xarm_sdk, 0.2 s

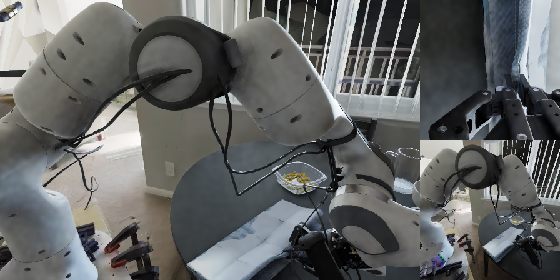R 501 -217 50, -8 69 -72, 0 72 69, 9. Camera 56 -496 594, 52 75 -41, 82 -57 0
arm.set_servo_cartesian([501.4, -217.4, 50.3, 136.2, -3.3, -176.8])
arm.set_gripper_position(90)

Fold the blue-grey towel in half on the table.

arm.set_servo_cartesian([513.5, -215.3, 57.0, 134.1, -0.4, -176.7])
arm.set_gripper_position(0)
